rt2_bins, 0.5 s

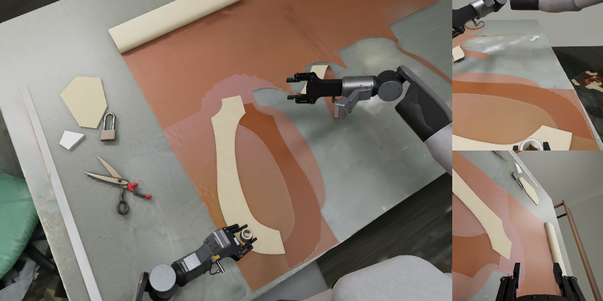R 608 -162 173, 48 84 -27, 55 -4 83, 46. L 277 104 73, 19 -89 -41, -98 -20 0, 35. Camera 154 210 959, 39 -14 -91, -34 -94 0

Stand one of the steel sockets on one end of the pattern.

0 128 128 128 128 128 128 87 121 104 110 128 128 126 182
